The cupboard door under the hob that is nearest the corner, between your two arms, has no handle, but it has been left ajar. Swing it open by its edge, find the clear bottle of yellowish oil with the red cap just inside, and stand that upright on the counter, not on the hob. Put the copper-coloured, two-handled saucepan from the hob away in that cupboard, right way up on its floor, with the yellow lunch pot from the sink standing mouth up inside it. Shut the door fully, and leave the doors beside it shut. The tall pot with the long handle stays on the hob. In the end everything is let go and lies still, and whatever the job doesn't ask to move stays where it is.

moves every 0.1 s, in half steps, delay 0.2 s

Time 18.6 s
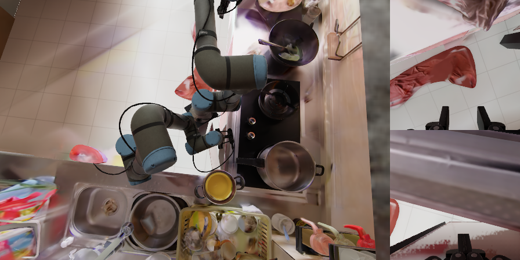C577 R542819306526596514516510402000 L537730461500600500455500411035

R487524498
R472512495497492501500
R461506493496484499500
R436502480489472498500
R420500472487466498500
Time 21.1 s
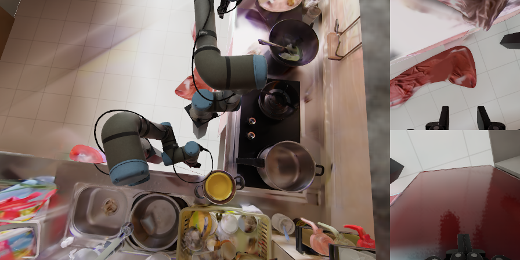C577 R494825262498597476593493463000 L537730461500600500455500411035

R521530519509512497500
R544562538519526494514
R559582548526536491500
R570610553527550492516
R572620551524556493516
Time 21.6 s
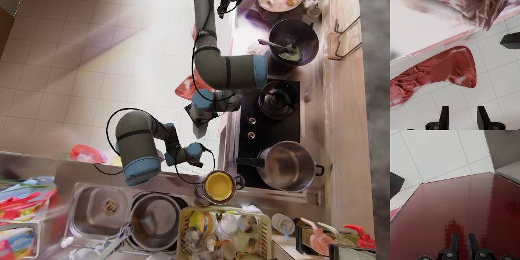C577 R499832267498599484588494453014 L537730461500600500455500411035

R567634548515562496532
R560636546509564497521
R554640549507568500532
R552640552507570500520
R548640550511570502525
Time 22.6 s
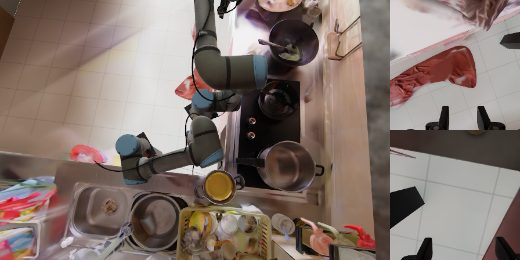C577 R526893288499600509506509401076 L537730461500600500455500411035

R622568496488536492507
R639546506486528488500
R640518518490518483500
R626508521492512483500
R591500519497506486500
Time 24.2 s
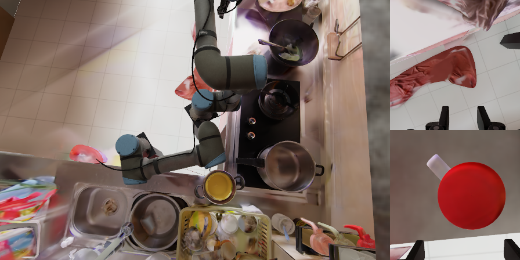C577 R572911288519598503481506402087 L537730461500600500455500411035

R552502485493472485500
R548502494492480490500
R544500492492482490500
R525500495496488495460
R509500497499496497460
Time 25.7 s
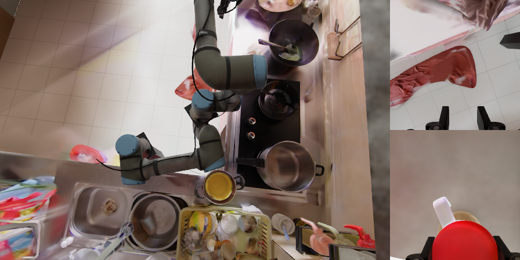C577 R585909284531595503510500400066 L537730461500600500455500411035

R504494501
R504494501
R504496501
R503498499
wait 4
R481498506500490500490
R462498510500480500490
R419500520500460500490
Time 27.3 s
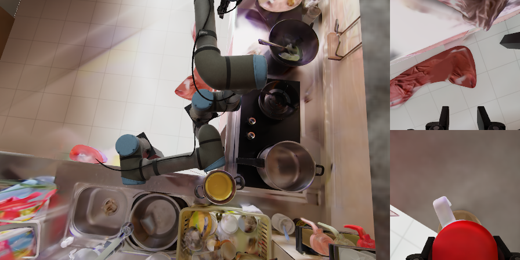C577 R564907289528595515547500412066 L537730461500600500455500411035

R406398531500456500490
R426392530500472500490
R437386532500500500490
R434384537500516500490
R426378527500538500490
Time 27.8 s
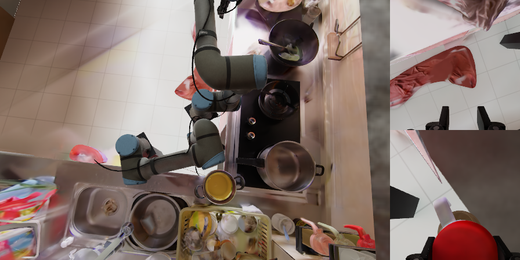C577 R540887296521595524576500435066 L537730461500600500455500411035

R422374512500546500490
R429368490499554502490
R440362481500556500490
R455358470500558500490
R460358466500560500490
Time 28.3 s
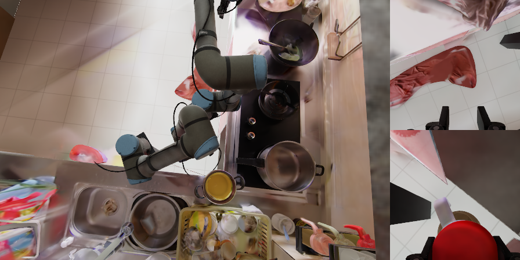C577 R524857300527595516552500415066 L537730461500600500455500411035

R473364462500556500490
R477372463500552500490
R482380463500548500490
R482384463500548500490
R482382463500548500490
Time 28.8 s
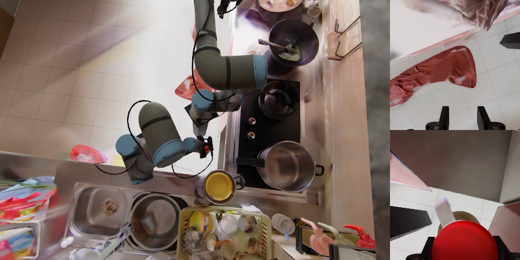C577 R517825292532595503510500400066 L537730461500600500455500411035

R483380462499550502490
R482370459500554500490
R484364455500558500490
R479358452500560500490
R478358451500562500490
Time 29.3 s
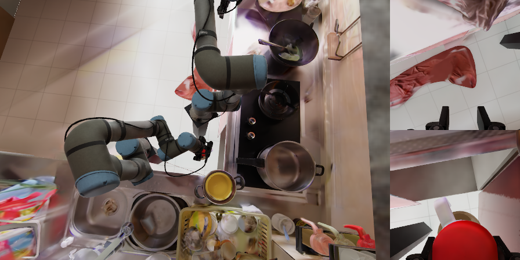C577 R513797283530595490469500405066 L537730461500600500455500411035

R468362444500564500490
R466366440500566500490
R451376430500570500490
R441384423498572499490
R426400410497576501490
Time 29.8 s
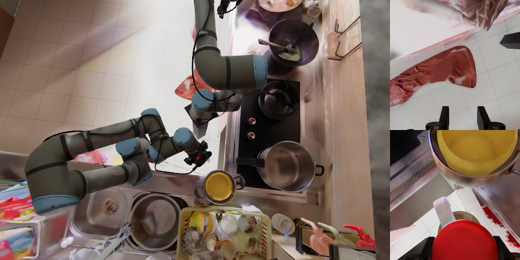C577 R506765270521595477426501432066 L537730461500600500455500411035

R421410403499580502490
R420434394500586500490
R422450391500588500490
R436488391500586500490
R451512394499582502490
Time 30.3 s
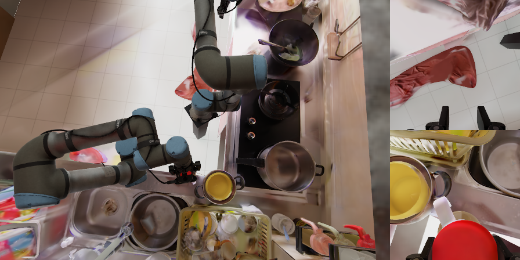C577 R489743249504595469401501490066 L537730461500600500455500411035

R476542418499564502490
R493550442500546500490
R502550472500522500490
R500540486501510503490
R499532497
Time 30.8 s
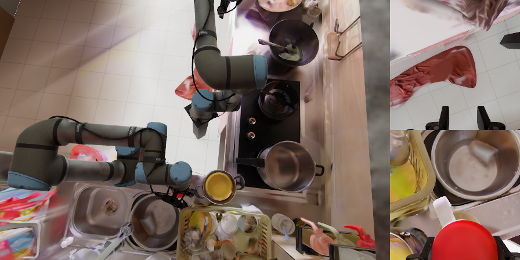C577 R482748229488595471409501541066 L537730461500600500455500411035

R499530497
R497520501500500500522
R498510499500500500522
R500502500500500500522
R500502500499500502519
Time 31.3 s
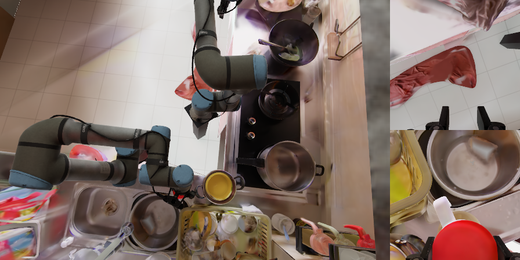C577 R482754228487595471410501543068 L537730461500600500455500411035

R499502502501500503505
hold
hold
hold
hold
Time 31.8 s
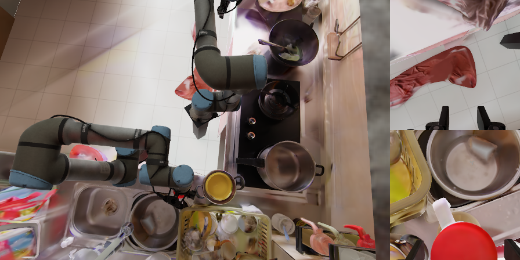C577 R482754228486595472410500543088 L537730461500600500455500411035

R500484500
R500464500
R506442502502502497500
R511434505505504493500
R540444523517520485488
R568458539530536477488
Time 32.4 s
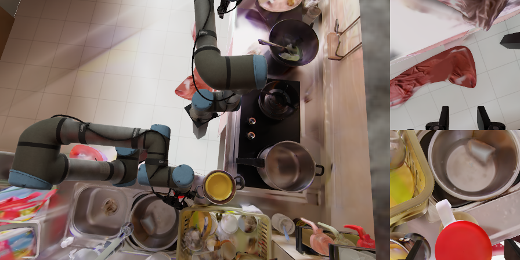C577 R482747229487595472410500544088 L537730461500600500455500411035

R601498554534554475474
R612528560530560477484
R614562561520562485483
R609574557514558490495
R601590554507556497500
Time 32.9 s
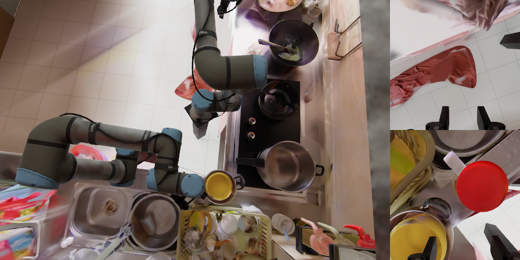C577 R501745239498600495431502572062 L537730461500600500455500411035

R599592553503554499500
R585586546500548500500
R574576541500542500500
R551556528500530500500
R537540520500522500500
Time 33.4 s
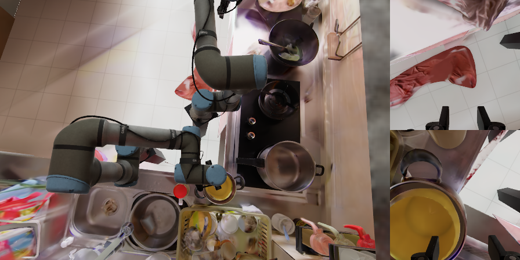C577 R524764251500600500467500595059 L537730461500600500455500411035

R519518508500510500500
R508506503
hold
hold
hold
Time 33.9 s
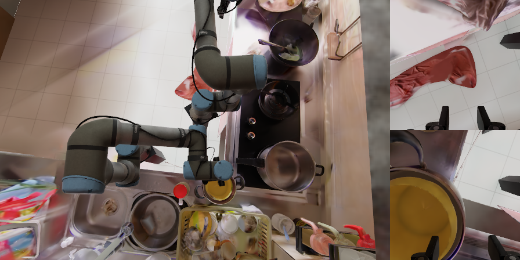C577 R530770254500600500480500598059 L537730461500600500455500411035

hold
R500518500
R500536500
R497552501
R497552501
R497550501
R500548500
R500548500
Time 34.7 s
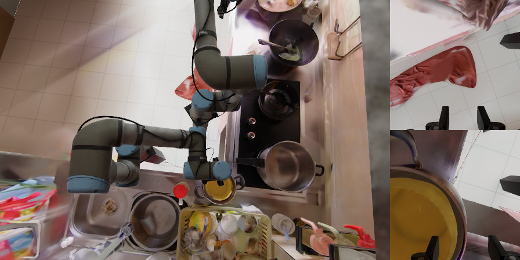C577 R530779254500600500480500598059 L537730461500600500455500411035

R499548502
R497544501
R497540501
R500526500500500500460
R499512502500500500460
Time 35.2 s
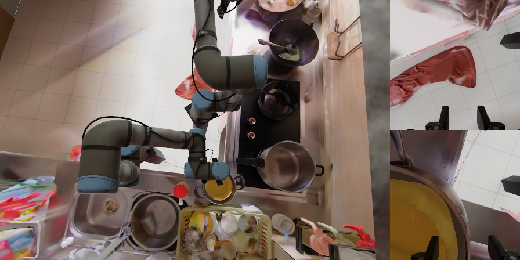C577 R530789254500600500480500598059 L537730461500600500455500411035

R497502501500500500460
R497500501499500502460
R500500500500500500472
R500498500500500500482
R500500500500500500489
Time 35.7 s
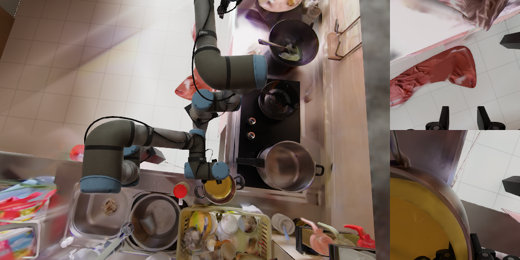C577 R529791254500600500480500598015 L537730461500600500455500411035

R498498499500500500489
R500488500500500500489
R500478500
R502472501
R503472499
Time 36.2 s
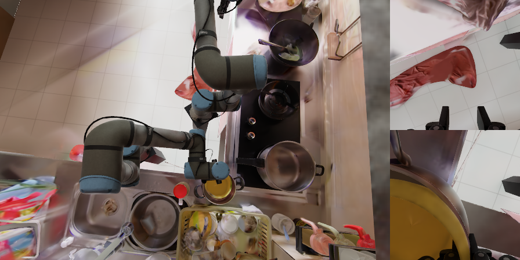C577 R529790254500600500480500598012 L537730461500600500455500411035

R504482501
R503490499
R503496499
R503496499
R504496501
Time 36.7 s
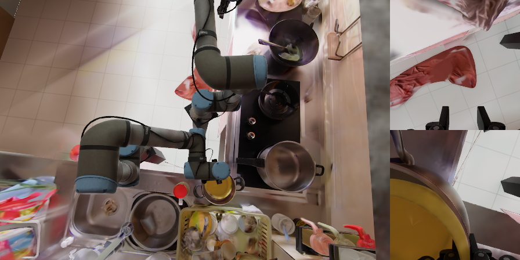C577 R529787254500600500480500598012 L537730461500600500455500411035

R503496499
R503498499
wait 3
R492496519500494500490
R486494539500490500490
R467490577500480500490
R455492598500474500490
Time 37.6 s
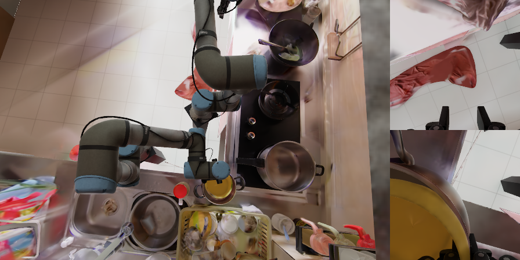C577 R529786256500600500478500597012 L537730461500600500455500411035

R435498620500464500490
R426506626499458502490
R415530621499450502490
R413548610500446500490
R419584590500438500490
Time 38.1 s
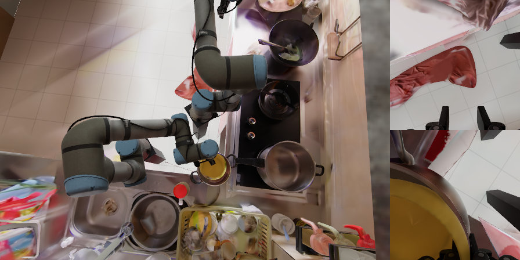C577 R516786280500600500453500588012 L537730461500600500455500411035

R431602579500434500490
R454630556499428502490
R470642540500428500490
R491648513500432500490
R499644497499438502490
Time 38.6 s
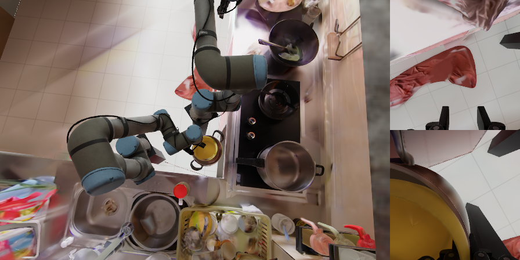C577 R501807299500600500416500554012 L537730461500600500455500411035

R515640474499444502490
R520638463499446502490
R536638452500448500490
R543640452499448502490
R553640454501452503490
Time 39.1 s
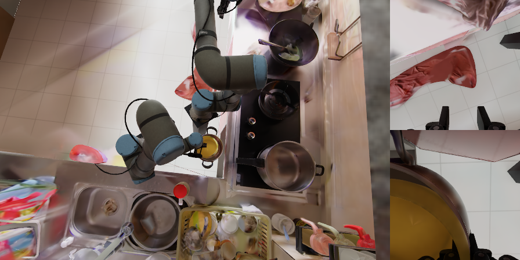C577 R504840296501600500400501508012 L537730461500600500455500411035

R558638462501454503490
R564636466500458500490
R566636470500460500490
R567632469500468500490
R566630467502472501490
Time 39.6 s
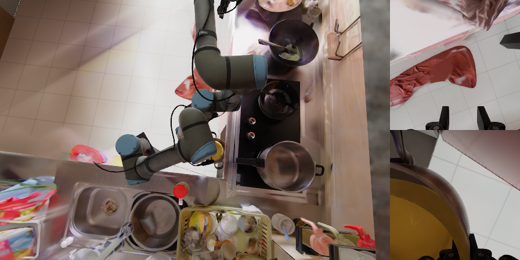C577 R518872287500600500404500471012 L537730461500600500455500411035

R562626470500486500490
R559624475
R569622487499514502490
R583620496501524503490
R599616507502536501490
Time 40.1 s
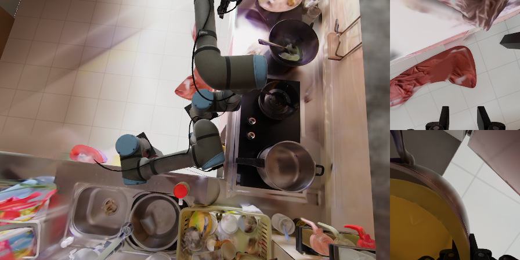C577 R534901280501600500409501458012 L537730461500600500455500411035

R601612511500538500490
R596612515500538500490
R586612515499536502490
R558600511501526503490
R536586508499518502490
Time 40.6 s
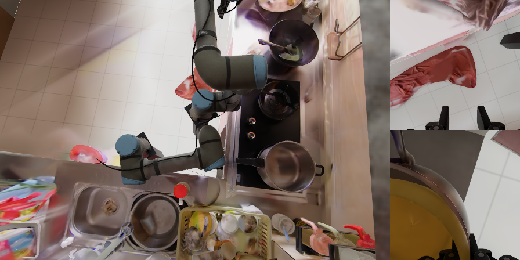C577 R557927282501600500401501484012 L537730461500600500455500411035

R512562503500506500490
R503546502
R497532501
R497530501
R497518501502502501537
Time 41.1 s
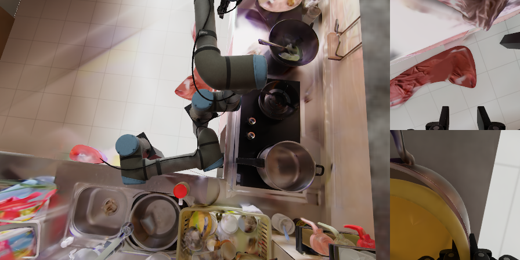C577 R564943283500600500400500493012 L537730461500600500455500411035

R496508499501502503537
R496502499499500502537
R496502499499500502527
R497502501500500500515
R494502501
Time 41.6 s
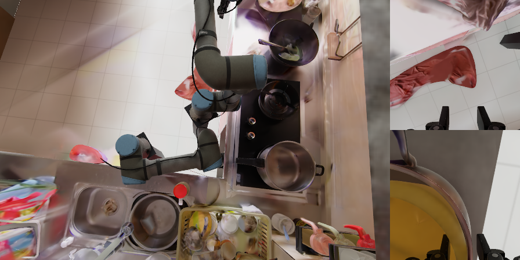C577 R564945283500600500400500494040 L537730461500600500455500411035

R496502499
R496502499
hold
hold
R497482501
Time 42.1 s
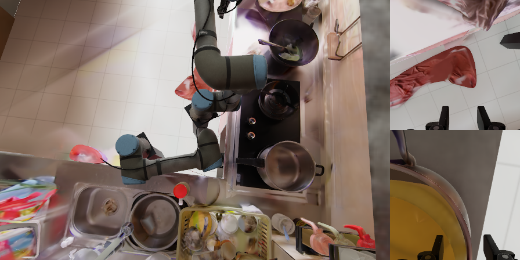C577 R564945283500600500400500494049 L537730461500600500455500411035

R497462501
R502434501
R506424502
R496414502501496498493
R483412503501494498493
R448402505503484495481
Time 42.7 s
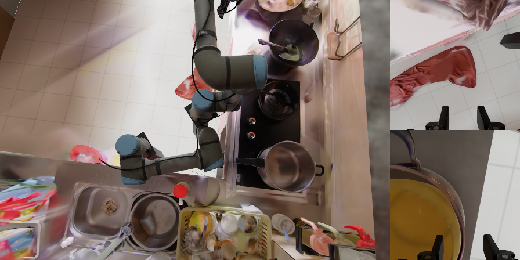C577 R563934283500600500400500494049 L537730461500600500455500411035

R422398507506476495488
R397396509510466492480
R392402513510462492491
R397398517511458495485
R407390519508454498493
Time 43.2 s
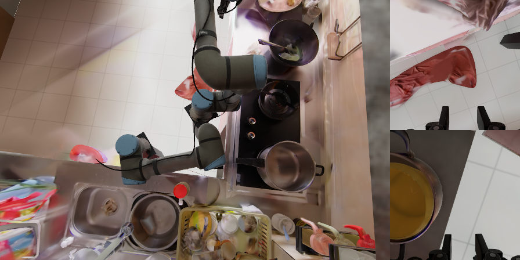C577 R547913284503600504403504477026 L537730461500600500455500411035

R425380514502454501487
R434378508494452501493
R443370498489452502487
R444364490488450504493
R437364486491456503492
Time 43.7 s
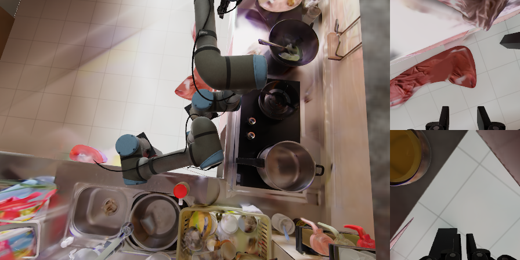C577 R526887287500600507417504444009 L537730461500600500455500411035

R432368485494460501500
R423374486497466498500
R419376488498468496500
R411378488497470498500
R411380488496472499500
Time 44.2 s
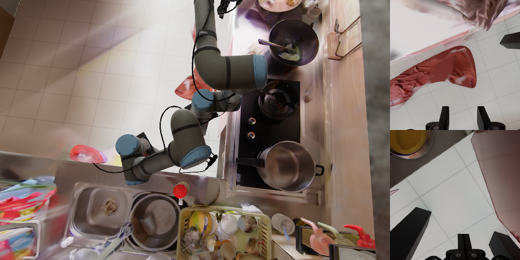C577 R510856284498600500440499420000 L537730461500600500455500411035

R414386487492476502500
R418392485489478505500
R423400481483480508500
R425406478478482511500
R423416464469484517500
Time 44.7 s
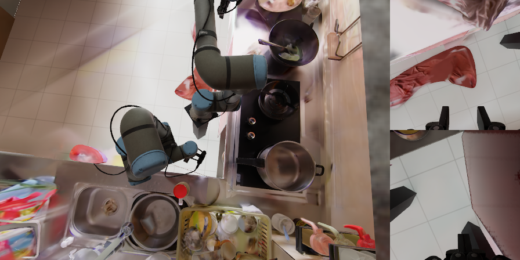C577 R490830280496600494457493410000 L537730461500600500455500411035

R418418449461484525500
R434444438465488520500
R452468436474492514500
R470496438488498507500
R476506443
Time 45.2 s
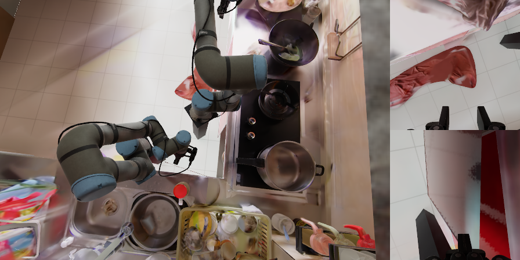C577 R472813270484593468471464411000 L537730461500600500455500411035

R485510451
R486510457
R494504474
R496502488
hold
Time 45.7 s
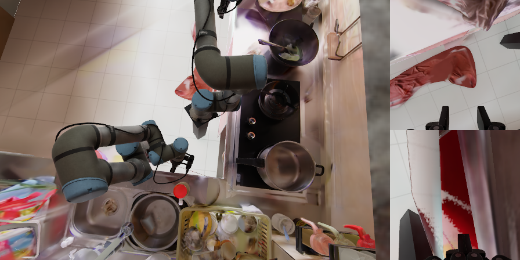C577 R468814258482592465473461412000 L537730461500600500455500411035

hold
R503508499
R506516499
R506526499
R501530498
R499528502
